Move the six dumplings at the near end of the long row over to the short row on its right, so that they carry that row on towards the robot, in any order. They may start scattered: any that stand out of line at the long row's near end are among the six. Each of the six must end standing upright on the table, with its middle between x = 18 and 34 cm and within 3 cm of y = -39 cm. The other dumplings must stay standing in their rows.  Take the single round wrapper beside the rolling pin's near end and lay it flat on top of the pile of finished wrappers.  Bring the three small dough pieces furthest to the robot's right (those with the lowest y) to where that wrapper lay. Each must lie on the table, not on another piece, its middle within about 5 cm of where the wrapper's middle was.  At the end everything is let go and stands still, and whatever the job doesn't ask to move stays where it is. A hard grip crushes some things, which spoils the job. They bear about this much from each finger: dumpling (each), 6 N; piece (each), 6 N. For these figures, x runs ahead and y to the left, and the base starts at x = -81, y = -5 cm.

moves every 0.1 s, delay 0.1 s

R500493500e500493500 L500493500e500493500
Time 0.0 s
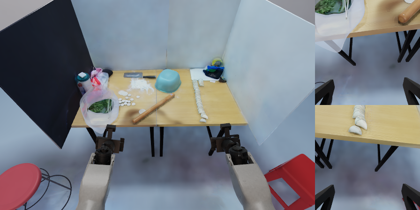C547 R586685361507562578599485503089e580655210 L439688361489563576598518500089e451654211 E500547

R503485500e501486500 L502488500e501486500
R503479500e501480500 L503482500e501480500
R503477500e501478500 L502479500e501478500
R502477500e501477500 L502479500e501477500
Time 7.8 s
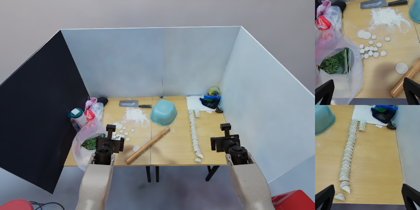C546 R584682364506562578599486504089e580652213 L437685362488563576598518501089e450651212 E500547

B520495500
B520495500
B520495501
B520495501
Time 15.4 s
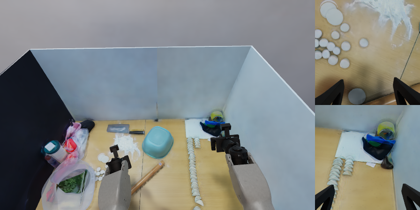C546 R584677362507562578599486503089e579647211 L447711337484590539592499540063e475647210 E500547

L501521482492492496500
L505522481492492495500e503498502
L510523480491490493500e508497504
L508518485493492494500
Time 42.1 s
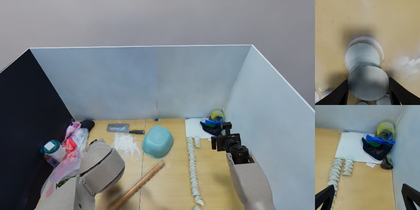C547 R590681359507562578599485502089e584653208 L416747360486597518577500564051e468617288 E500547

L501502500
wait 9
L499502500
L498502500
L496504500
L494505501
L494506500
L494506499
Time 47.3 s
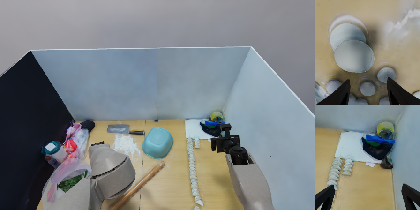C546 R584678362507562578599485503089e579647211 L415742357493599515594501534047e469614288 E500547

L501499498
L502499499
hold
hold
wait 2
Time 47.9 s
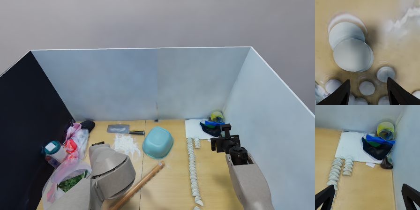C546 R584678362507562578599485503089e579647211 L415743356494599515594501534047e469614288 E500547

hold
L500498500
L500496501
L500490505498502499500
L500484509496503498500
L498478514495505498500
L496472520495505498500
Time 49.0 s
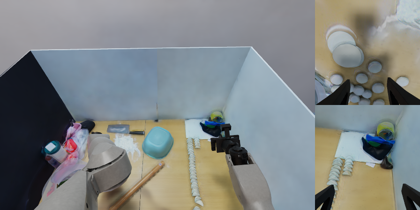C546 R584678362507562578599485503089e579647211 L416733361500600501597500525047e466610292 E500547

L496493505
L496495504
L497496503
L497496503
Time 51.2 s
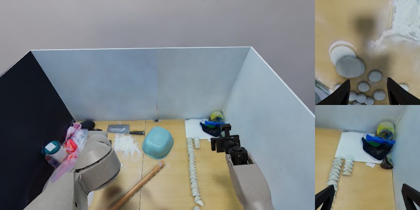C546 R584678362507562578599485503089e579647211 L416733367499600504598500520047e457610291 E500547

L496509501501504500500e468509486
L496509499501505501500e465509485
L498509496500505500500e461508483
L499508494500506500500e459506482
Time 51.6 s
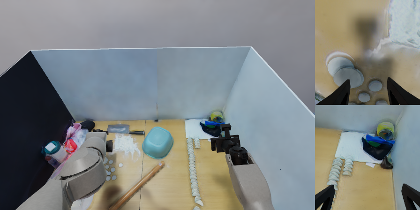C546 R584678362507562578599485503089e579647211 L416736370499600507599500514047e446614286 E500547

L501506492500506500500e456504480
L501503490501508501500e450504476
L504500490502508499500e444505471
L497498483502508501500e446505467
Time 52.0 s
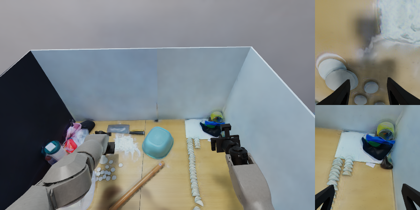C546 R584678362507562578599485503089e579647211 L421738370501600509600499505047e432616280 E500547

L497500474500507501500e452504467
L500500471499507500500e459501471
L505497473499506500500e465498475
L508494475499506500500e468496477
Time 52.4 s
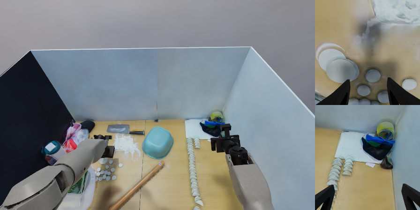C546 R584678362507562578599485503089e579647211 L420737362500599510600501496047e417617270 E500547

L509493474499506499500e470495478
L507492474499505500500e472494479
L504494472499504500500e474494480
L503494473499504500500e478494481
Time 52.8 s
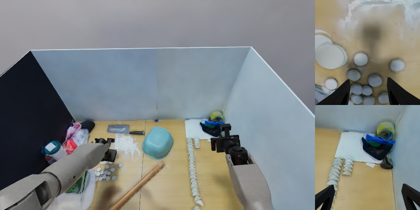C546 R584678362507562578599485503089e579647211 L425733355501599511599500488047e406616263 E500547

L503494477499504500500e482495484
L503495481499503500500e486495488
L503496485e490496491
L501497490e494497494
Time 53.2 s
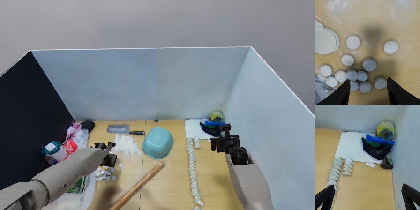C546 R584678362507562578599485503089e579647211 L427731348501599510599500483047e400614258 E500547

L500499493e497498497
L499501495
L498500497
L499500497
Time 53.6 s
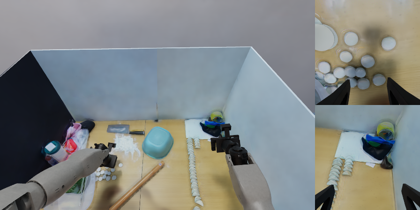C546 R584678362507562578599485503089e579647211 L427731346501599510599500483047e399614257 E500547

L499500497
L499500498
L499500498
L499499498
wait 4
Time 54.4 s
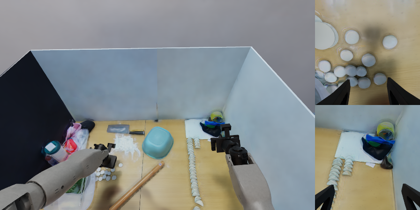C546 R584678362507562578599485503089e579647211 L427731346501600510599500484047e399614257 E500547

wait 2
L501501500
L500504500
L501513500
L501518502500501500500e512500513
L505516503e512499514
L506508508
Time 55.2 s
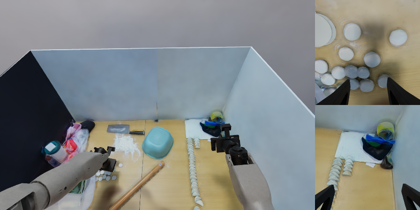C546 R584678362507562578599485503089e579647211 L425738342500600507598501483047e401615258 E500547

L504502515
L502504509
L503506504
L503506502e507498509
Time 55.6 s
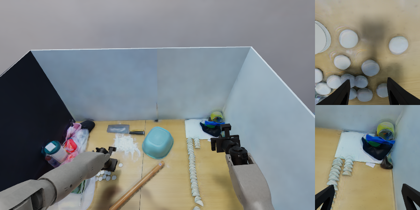C546 R584678362507562578599485503089e579647211 L426741345501600508599500483047e404616261 E500547

L503506503e506497510
L503502507
L503499511
L504498508
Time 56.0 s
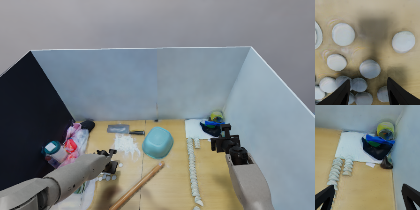C546 R584678362507562578599485503089e579647211 L426745343501600508599501483047e406616263 E500547

L503498505
L502498504
L501498504
L502497504
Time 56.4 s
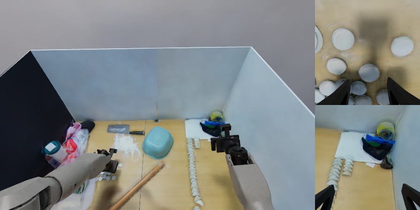C546 R584678362507562578599485503089e579647211 L426745344501600508599500483047e407616263 E500547

L503497504
L503497503
L502497503
L500498501
hold
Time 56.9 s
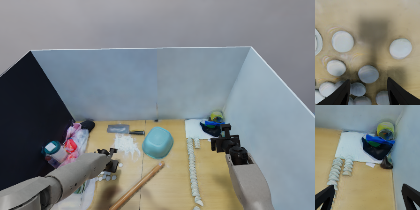C546 R584678362507562578599485503089e579647211 L427745345501600509599500483047e407616263 E500547

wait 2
L500499500499499499500
L499500500499498499500
L499502501500494500500
L501502501500491500500
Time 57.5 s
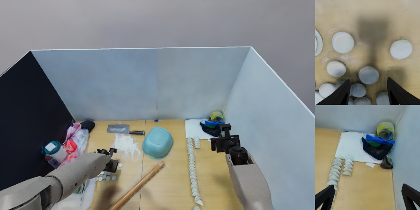C546 R584678362507562578599485503089e579647211 L426745346501600509599500486047e408617264 E500547

L502504500499490499500
L503508495499490499500
L501507495499493500500
L502506495499496500500e504499503
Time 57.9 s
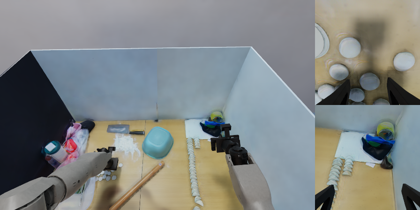C546 R584678362507562578599485503089e579647211 L427746347501600509600499499047e410618264 E500547

L501504497e503497505
L499501500
L499499503
L499500503
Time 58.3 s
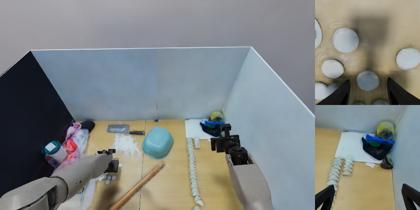C546 R584678362507562578599485503089e579647211 L427748345500600508600500500047e411618264 E500547

hold
L501501501
hold
L501500501
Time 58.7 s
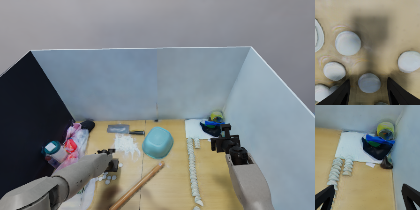C546 R584678362507562578599485503089e579647211 L427748346500600508600500501047e412619265 E500547

hold
Le501496504
Le501496504
hold
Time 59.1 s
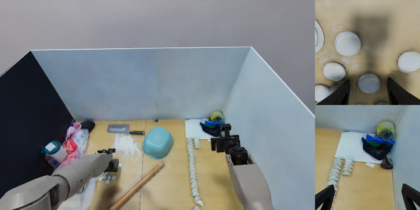C546 R584678362507562578599485503089e579647211 L427748346500600509600500500047e412618265 E500547

hold
hold
hold
L501501498
L501501497
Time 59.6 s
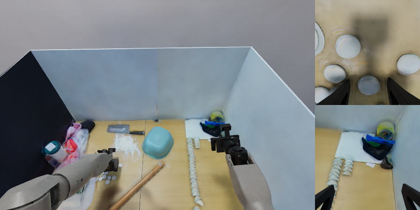C546 R584678362507562578599485503089e579647211 L427748347500600509600500500047e412618266 E500547

L501500497
L501501498
L500501498
L501500498
L501501498
L501501498
L501500498
L501500498
L501500498
L500501498
L500500498500500500478
L501500498500500500478
L501501498500500500488
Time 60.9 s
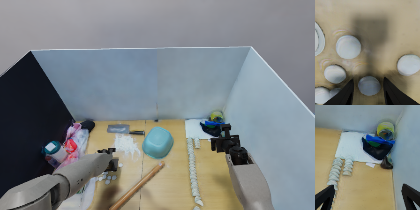C546 R584678362507562578599485503089e579647211 L426748347500600509600500501026e412618266 E500547

L500500498
L501500498
L501500498
L501499498
L501498498
L499494498
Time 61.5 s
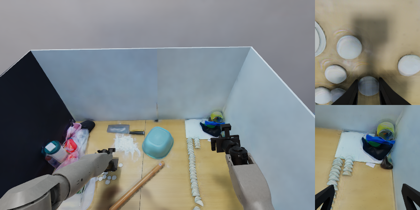C546 R584678362507562578599485503089e579647211 L426748347500600509600500501026e412618265 E500547

L500490498
L499486500
L493483503
L491485504
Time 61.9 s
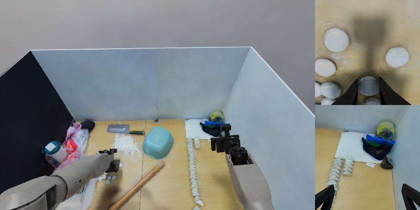C546 R584678362507562578599485503089e579647211 L429746345501600509600499500026e410617264 E500547

L492488503
L495492503e495491505
L497494504e497492506
L495493507
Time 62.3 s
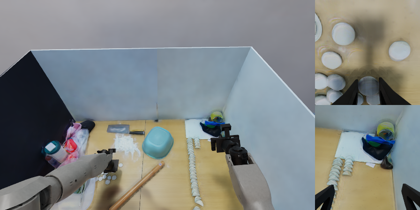C546 R584678362507562578599485503089e579647211 L428745343501600507600499500026e407615264 E500547

L496491510
L496492509
L496495504
L497498501
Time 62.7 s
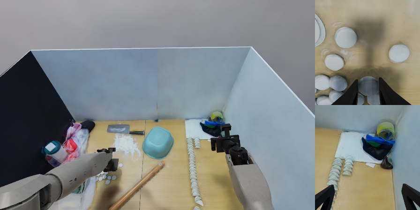C546 R584678362507562578599485503089e579647211 L428744345501600509600499500026e406615265 E500547

L498498500
hold
hold
hold
hold
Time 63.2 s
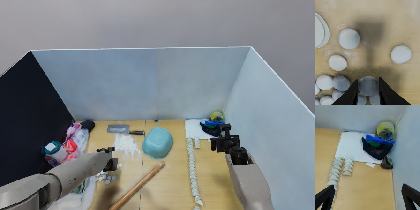C546 R584678362507562578599485503089e579647211 L427743346501600509600499501026e406614265 E500547

hold
L501499498
L502499497499498500500
L506499489499494500500
L510499482500491499500
L515502469500487498500
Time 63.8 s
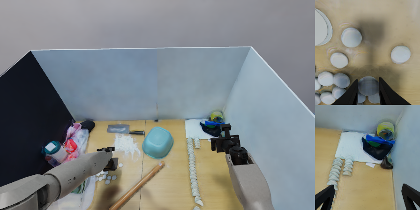C546 R584678362507562578599485503089e579647211 L428742345499600509600500506026e405614263 E500547

L514505459499485500500
L510506466498490499500
L511504469498490499500
L513500469500485500500
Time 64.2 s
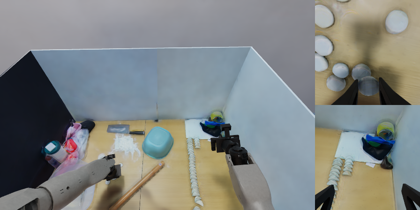C546 R584678362507562578599485503089e579647211 L434744332497600508597501525026e400617254 E500547

L513498475500487499500
L514502468499489499500
L512503466499487500500
L512502470499488499500
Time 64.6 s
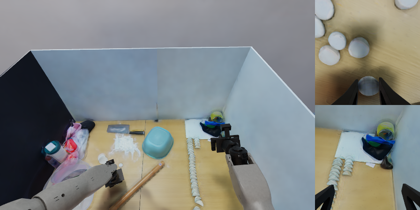C546 R584678362507562578599485503089e579647211 L439742324496600509591500541026e398618249 E500547

L509503475499491500500
L508503481500492500500
L507502484500493499500
L505502486499495500500
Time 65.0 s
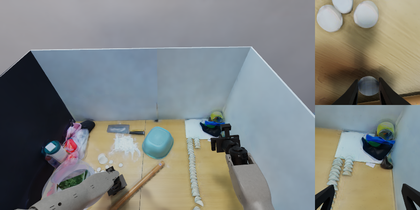C546 R584678362507562578599485503089e579647211 L442743316496600508585499553026e397620243 E500547

L503504489499497500500
L503505494500497500500
L503505495
L503506496
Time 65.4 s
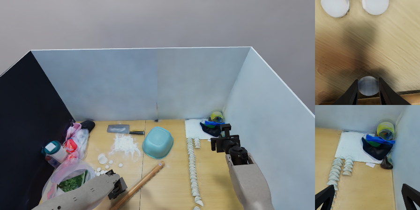C546 R584678362507562578599485503089e579647211 L442744313494600507582500557026e397620241 E500547

L504507497
L504506498
L505504498e506505494
L504503498e505505494
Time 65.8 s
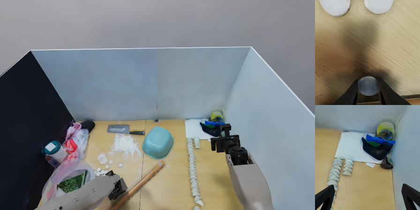C546 R584678362507562578599485503089e579647211 L442746313494600508582500557026e398621241 E500547

L504504496
L503503495
L503503496
L503502497499500499510
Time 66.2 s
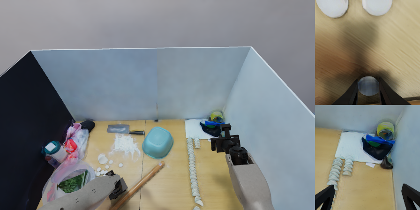C546 R584678362507562578599485503089e579647211 L443747314495600508582500558026e399623240 E500547

L503501497499500499510
L503501497500500499507
L503501497
L503500498
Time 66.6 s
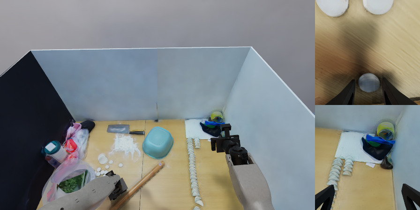C546 R584678362507562578599485503089e579647211 L443747313495600507582500558035e400623240 E500547

L502499499
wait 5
L499498500
L499496500
L497494500
L498490500
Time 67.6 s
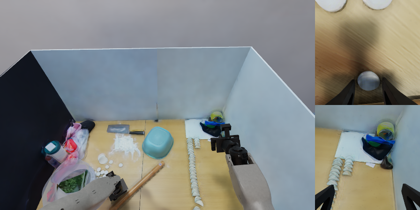C546 R584678362507562578599485503089e579647211 L444747312496600507582499557035e400623240 E500547

L496488500
L493487501500501501500
L491487502500502501500
L487489505500506501475
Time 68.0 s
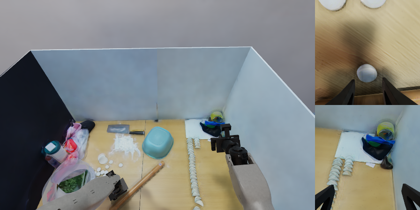C546 R584678362507562578599485503089e579647211 L444744312496600507583499556035e397621240 E500547

L483492508500510501475
L476494513501514501485
L472494516501516501500
L466495516501516502500
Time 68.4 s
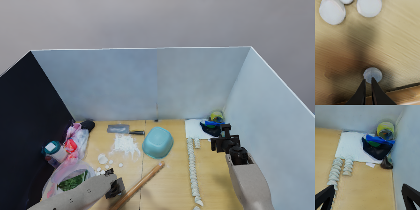C546 R584678362507562578599485503089e579647211 L439743314498600508592499539008e394618241 E500547

L468495515500514501500
L476495512500510501500
L481496511501508501500
L485498509501508501500
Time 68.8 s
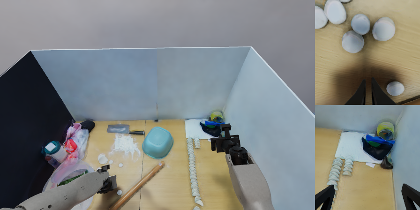C546 R584678362507562578599485503089e579647211 L429742318499600509597499523008e391614244 E500547

L486498507500507501500
L487497506500505501500
L489498506500503501500
L490501505500503501500
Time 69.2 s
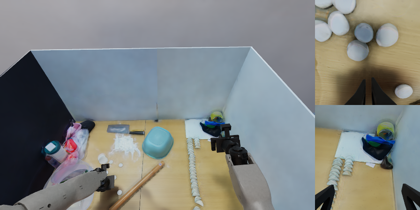C546 R584678362507562578599485503089e579647211 L427743319500600508599499516008e391613245 E500547

L491503505500503501500
L494503504
L499502504
L502501503
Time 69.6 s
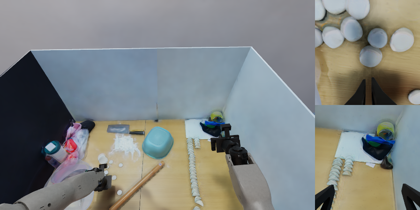C546 R584678362507562578599485503089e579647211 L423745320498600508599500514008e391613246 E500547

L502500502
L500499502
L499498503
L499498502
L500498502
L500498503
L500498502
L500497502
